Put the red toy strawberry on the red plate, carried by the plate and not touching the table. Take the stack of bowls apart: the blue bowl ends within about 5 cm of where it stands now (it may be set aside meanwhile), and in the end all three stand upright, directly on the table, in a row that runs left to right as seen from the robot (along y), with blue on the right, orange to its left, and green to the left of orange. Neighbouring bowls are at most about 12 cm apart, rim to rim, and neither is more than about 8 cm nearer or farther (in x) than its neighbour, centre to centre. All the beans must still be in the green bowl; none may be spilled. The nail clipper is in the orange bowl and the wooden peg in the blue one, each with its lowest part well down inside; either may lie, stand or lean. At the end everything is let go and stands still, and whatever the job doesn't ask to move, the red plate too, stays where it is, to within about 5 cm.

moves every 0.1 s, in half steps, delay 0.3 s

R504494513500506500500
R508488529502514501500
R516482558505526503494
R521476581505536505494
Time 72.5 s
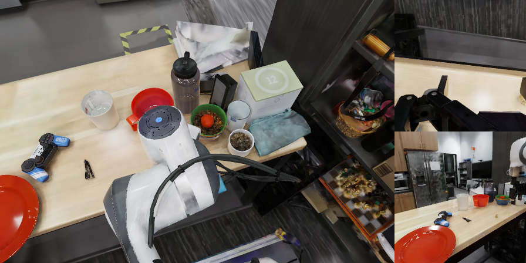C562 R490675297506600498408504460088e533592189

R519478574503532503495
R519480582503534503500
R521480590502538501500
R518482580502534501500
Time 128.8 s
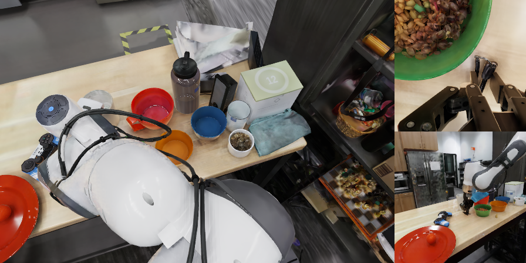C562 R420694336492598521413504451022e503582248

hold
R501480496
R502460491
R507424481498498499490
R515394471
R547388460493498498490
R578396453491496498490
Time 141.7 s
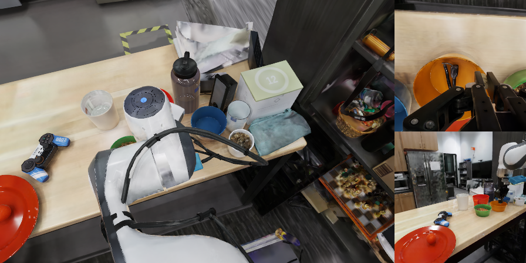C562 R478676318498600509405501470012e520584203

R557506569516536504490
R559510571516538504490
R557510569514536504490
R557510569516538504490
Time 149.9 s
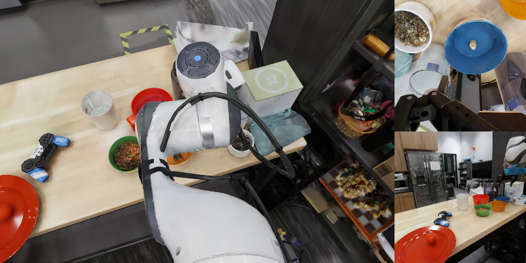C562 R508659348509595531405500530088e512582209

hold
hold
hold
hold
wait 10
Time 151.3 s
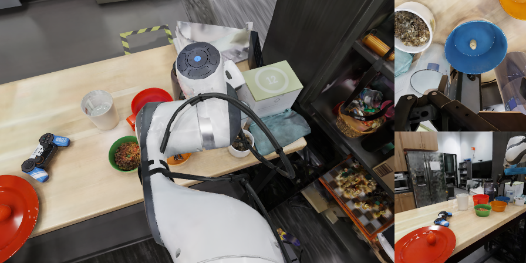C562 R508659347510594531405500530088e512582209

done
